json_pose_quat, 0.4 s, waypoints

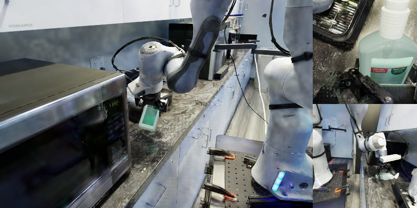R 488 -163 81, 13 -41 -90, -99 -4 -13, 75. Camera 218 629 493, 27 -87 -40, -95 -30 0
{"arm": {"position": [0.488, -0.163, 0.081], "rotation": [0.100, 0.696, -0.684, 0.195], "gripper": 0.075}}

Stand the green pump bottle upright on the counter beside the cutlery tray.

{"arm": {"position": [0.467, -0.175, 0.100], "rotation": [0.176, 0.704, -0.607, 0.322], "gripper": 0.036}}
